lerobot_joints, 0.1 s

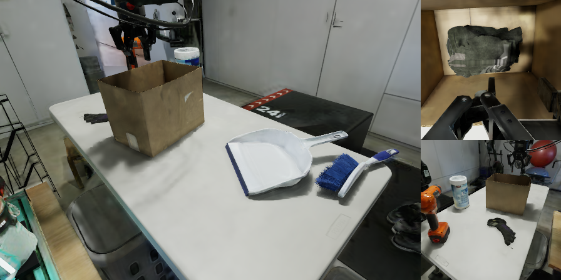R joints 33 -15 -21 -120 -5 107 -86, 482 81 264, 0 0 -100, -99 -16 0, 53. Camera 144 -595 438, 56 63 -54, 73 -68 -3
{"j1.pos": 33.0, "j2.pos": -14.7, "j3.pos": -21.2, "j4.pos": -120.2, "j5.pos": -4.9, "j6.pos": 107.4, "j7.pos": -85.7, "grip.pos": 60}

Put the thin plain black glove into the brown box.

{"j1.pos": 33.0, "j2.pos": -14.1, "j3.pos": -19.9, "j4.pos": -120.0, "j5.pos": -4.4, "j6.pos": 107.7, "j7.pos": -79.0, "grip.pos": 60}
